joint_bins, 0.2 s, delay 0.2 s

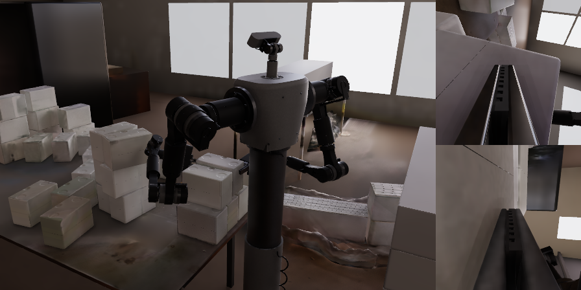R joints -112 92 96 -110 80 101 86, 234 -73 281, -10 98 -15, -100 -10 1, 0. L joints -106 -91 122 -90 -71 75 -31, 461 22 291, -16 -92 -36, 8 -38 92, 0. Camera -1026 1155 1064, 72 -61 -34, -65 -76 0

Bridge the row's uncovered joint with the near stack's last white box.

127 129 126 129 126 126 126 0 129 130 127 128 127 129 129 0
